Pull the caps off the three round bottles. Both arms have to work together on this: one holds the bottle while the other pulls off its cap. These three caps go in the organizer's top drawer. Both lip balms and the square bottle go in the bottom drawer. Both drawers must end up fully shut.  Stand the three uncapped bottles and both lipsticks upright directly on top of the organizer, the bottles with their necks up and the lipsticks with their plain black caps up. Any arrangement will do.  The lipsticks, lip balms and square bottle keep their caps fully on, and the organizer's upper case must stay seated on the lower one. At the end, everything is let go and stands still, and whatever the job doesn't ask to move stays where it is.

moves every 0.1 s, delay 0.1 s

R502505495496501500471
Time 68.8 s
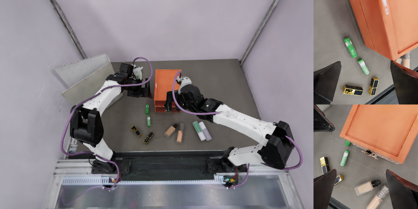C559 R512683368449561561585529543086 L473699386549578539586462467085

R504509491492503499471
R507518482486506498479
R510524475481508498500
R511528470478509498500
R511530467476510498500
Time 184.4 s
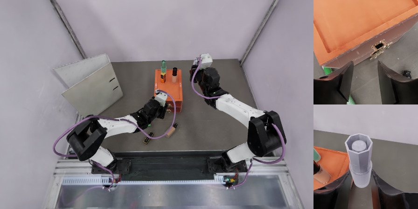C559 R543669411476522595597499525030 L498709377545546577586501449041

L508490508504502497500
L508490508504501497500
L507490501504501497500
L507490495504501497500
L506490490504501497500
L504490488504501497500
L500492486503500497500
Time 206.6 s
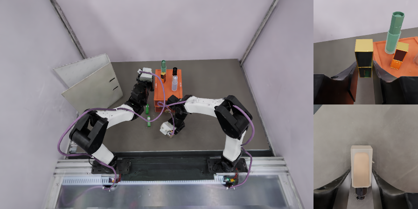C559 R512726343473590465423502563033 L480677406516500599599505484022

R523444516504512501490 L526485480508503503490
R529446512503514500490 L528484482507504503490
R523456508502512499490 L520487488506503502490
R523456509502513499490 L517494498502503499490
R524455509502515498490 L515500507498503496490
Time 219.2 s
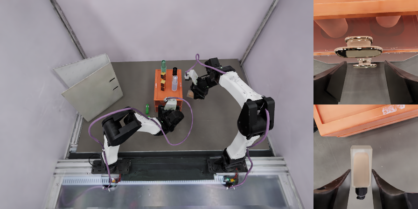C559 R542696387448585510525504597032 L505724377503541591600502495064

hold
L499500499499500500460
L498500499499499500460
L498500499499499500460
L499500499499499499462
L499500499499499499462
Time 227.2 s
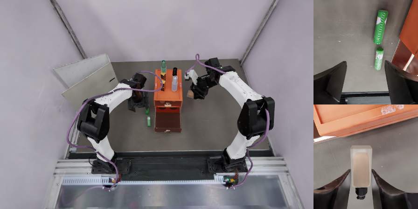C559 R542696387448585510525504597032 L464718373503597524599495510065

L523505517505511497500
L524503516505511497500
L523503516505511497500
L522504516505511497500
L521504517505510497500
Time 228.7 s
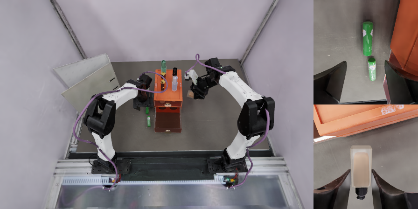C559 R542696387448585510525504597032 L470722378506596527600494500065

hold
hold
hold
hold
hold
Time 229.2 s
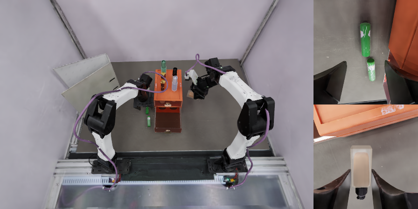C559 R542696387448585510525504597032 L471722378507596527600493498065

R500490493500499501490 L501509503500499500466
R500480486500498502490 L502518506500499500466
R497467479500497503490 L502524507500499500476
R494455474502496505490 L502526507
R491447473503495506490 L501524505
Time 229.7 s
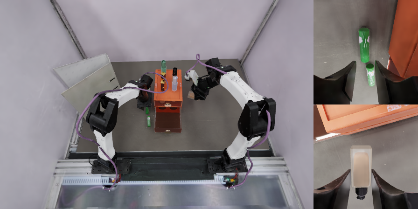C559 R543692383448585508525506597032 L472727380507596527600493498031

R482451469502494507490 L500521503
R473458466499492506490 L498519501
R467467465497491506490 L497517499
R462479466495491505490 L496514497
R460488468494491504490 L496511496
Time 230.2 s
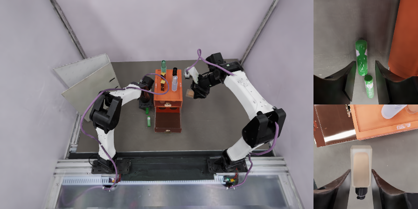C559 R537678375444583507518503598032 L473732382508596528600492498031

R458493470494491504490 L495509495
R458502473494491503490 L495508495
R459510476494492503490 L495508494
R461518479493492502490 L495508494
R463529481492492501490 L495507494
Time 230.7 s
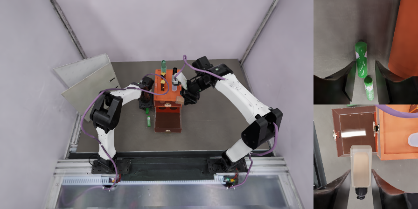C559 R522677365443582496505508600032 L473733382508596528600492498031

R466541481490491499490 L496504496
R468546480490491498490 L497502499
R471547480491491499490 L498501499
R473546480492491500490 L498501499
R475545480492492500490 L497501499
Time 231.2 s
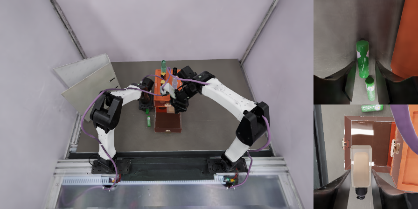C559 R510691357447583482493516598032 L473734381508596527600493498031

R479547483492493500490 L497502499
R483548485493493501490 L497502499
R489536489494495501490 L498502499
R492522492496497502490 L498501499
R493510494498497503490 L497502499
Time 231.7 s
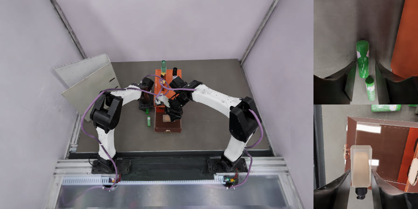C559 R506705354450583475488522597032 L473734381508596527600492498031

R494506493498497503490 L497502499
R496519491497497502490 L498502499
R497529490496497501490 L498501499
R498528491496498500490 L498502499
R497527494498498501490 L498501499
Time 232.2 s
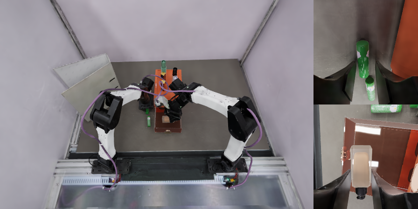C559 R506708354449582474487523597032 L473734381508596527600492498031

R496523496 L497502499
R497523496 L497502499
R497521496 L498501499
R496518496 L498501499
R497516495 L497502499
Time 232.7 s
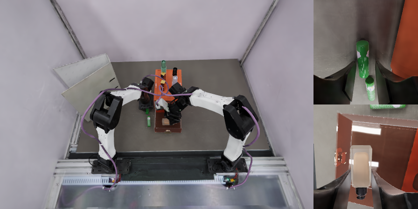C559 R505715354449582475487522597032 L473734381508596527600492498031

R498515495 L497501499
R498516494497498500490 L498502499
R499517494497498500490 L497502499
R499516493497498500490 L497502499
R500512493497498500490 L497502499
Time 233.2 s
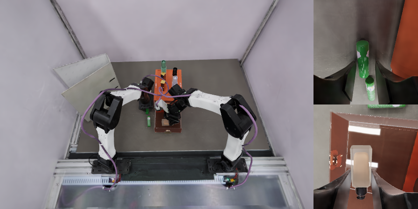C559 R505719354449582475487522597032 L473734381508596527600492498031

R500509493 L497501499
R499507493 L498502499
R500507493 L498502499
R500507493 L497502499
R500507493 L497502499
R500505495 L497502499
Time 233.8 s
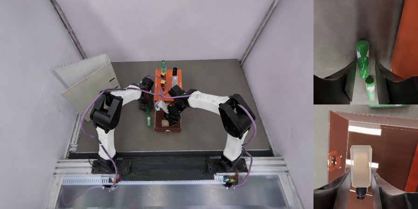C559 R505720353449582473486524596032 L473734381508596527600492498031

R500502497 L498502499
L498501499
L497502499
L497502499
L498502499
R500499500501500500514 L502494504502500499469
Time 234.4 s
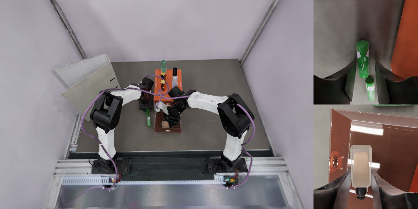C559 R505721352449581471485524596032 L473734381508596527600492498031

R500499500501500500513 L507486509505500498469
R500499500501501500512 L507486509504500498480
L506486509504500498483
R501484500 L506486508504500498483
R501468501 L506486508504500498483
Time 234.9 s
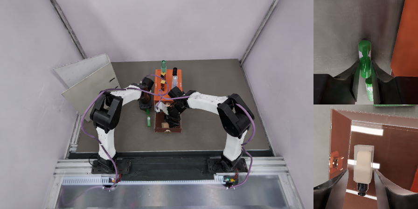C559 R505722352449581471485524596044 L473734381508596527600492498018

R501460501 L506487508504500498490
R499447504 L502486503502500499490
R499442505502503501500 L498486497500500500490
R502445502500503499500 L494487491498500502490
R509440504499506498500 L491472486499502503490
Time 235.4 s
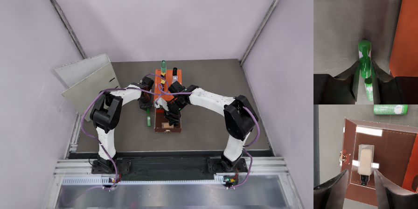C559 R504707353448581473485523596044 L473733382508596527600492498018

R515433505499508497500 L489456484502504503490
R523435509499510497500 L488450485506508504490
R529440511500511497500 L487452487509512505490
R536449514500512495500 L485463487509515508490
R546455519501512494500 L482469482509519512490
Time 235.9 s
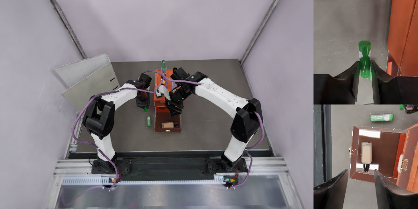C559 R507687357445580477492522597044 L471718380510594534599493490018

R554457524502513494500 L479471477508521515490
R558467527504512494500 L479470477508521515490
R558477526505511494500 L480468480508520514490
R553485523505508495500 L482472482507519513490
R549493523506507495500 L483476481506518513490
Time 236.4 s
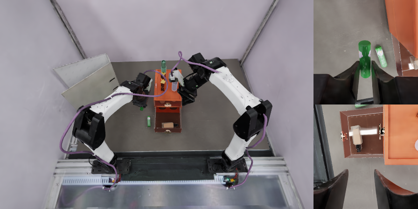C559 R524677367445582486507522597044 L467705375509590543594506468018

R547497527508507496500 L485478480505518513490
R545502529509507496500 L487478480504518513490
R539513529509507496500 L490477481504518512490
R533524529509507496500 L493477482503518512490
R529531529509507495500 L495475484504518511490
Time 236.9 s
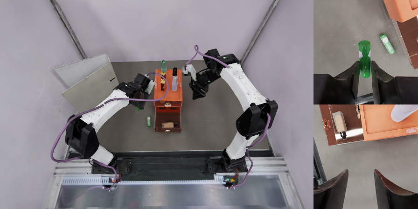C559 R538681377444583495516517597044 L466698370510589545584516449018

R520534530510507496500 L499473486504519509490
R513534532512507496500 L502472487505519508490
R507537531512508496500 L504472487504519507490
R506523526510507497500 L511474486504522507490
R506508522509506497500 L516475485503525507490
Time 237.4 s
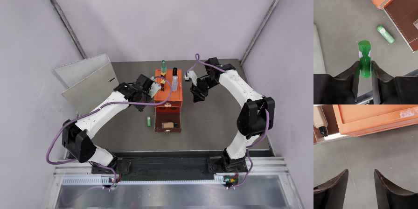C559 R541697382446584502521511597044 L469689366514588545569524432018

R507497518507505498500 L524480485502527506490
R508497513505505497500 L530485486500528504490
R509498508503505497500 L536498489499528503490
R509498507502504497500 L540511492497529503490
R508498505501503497500 L530515494497522503490
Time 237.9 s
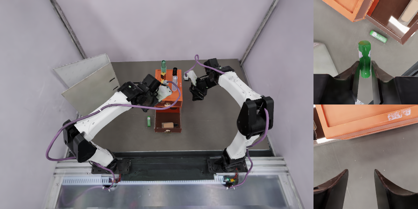C559 R541696386446584507523506597044 L481685362525588540543527414018

R506498503501502498500 L531519500498520500490
R504497502 L534521505499519497490
R503497501 L537525507500519496490
R501497501 L537535507499519497490
R500497501 L534541507499519497490
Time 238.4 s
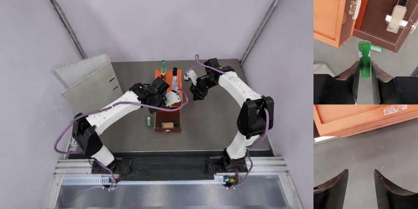C559 R542697387448585509525505597044 L493693364532589531524524406018

R500497500 L531544508499519496490
R499497500 L524533507499514496490
R499497500 L520533506500512496490
R499497500 L517535506500511496490
R499498500 L511530504500508497490
